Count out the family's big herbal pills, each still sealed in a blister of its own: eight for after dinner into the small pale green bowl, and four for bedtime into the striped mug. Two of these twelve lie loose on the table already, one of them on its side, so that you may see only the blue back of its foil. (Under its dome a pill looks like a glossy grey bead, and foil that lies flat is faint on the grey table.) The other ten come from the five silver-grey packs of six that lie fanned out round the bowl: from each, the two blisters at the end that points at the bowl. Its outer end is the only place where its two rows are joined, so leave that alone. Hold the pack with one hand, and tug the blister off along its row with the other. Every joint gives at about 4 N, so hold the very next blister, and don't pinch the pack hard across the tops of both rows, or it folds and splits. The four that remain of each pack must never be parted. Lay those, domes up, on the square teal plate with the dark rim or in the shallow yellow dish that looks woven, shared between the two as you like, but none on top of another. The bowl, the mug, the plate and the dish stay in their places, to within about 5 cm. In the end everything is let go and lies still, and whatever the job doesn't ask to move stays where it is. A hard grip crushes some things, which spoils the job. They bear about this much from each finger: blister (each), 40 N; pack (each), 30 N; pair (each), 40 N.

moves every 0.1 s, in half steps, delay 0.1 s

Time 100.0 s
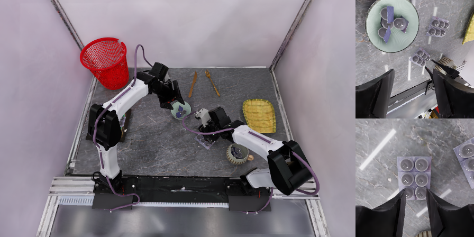C560 R527726352459583538568500574034 L495700384552583519583446509062

L593456525496490478500
L558464516498492484500
L533470511499494488500
L517474504499496492500
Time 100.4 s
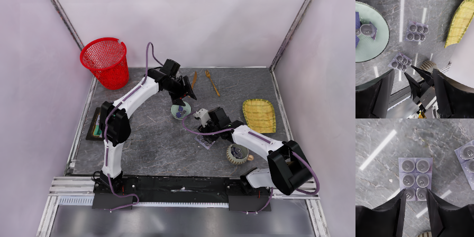C560 R526726352458582538567500574034 L507698387557580520579440513062

L515474505501496492500
L515476505501498492500
L514478503501498492500
L512478503501500494500
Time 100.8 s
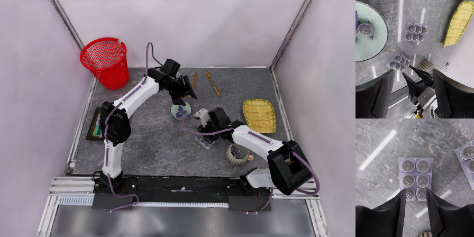C560 R526726352458582538567500574034 L508697387557579520578440515062

L510482503501500494500
L508490501
hold
L502504500
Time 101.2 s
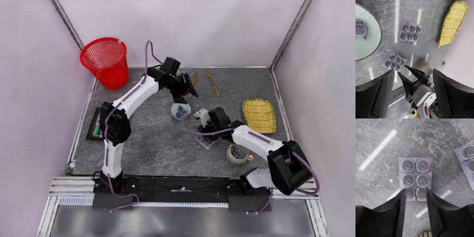C560 R526726352458582538567500574034 L509694387559578521577437515062

L500504500
L500506500
L500506500
L498506500
L498506500
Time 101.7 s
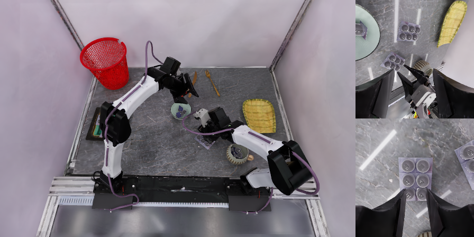C560 R526726352458582538567500574034 L509694387560577521576437515062

L498506498
L498506498
L498506498
L498506498
L498506498
L498506498
hold
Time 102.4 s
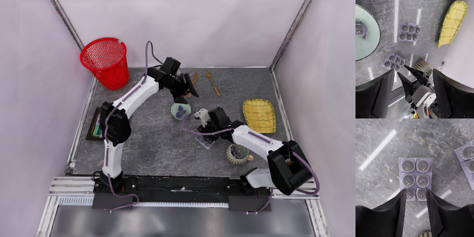C560 R526726352458582538567500574034 L509694387560577521576437515062

hold
hold
hold
R502500500498500500528
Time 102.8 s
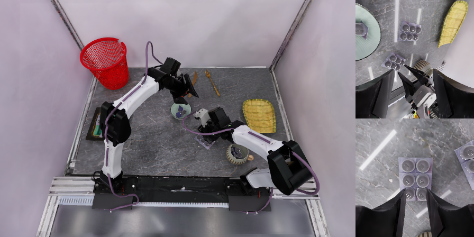C560 R526726352458582538567500574034 L509694387560578521576437515062

R502500500498500500528
R496512504500502500521
R487524507
R485538512
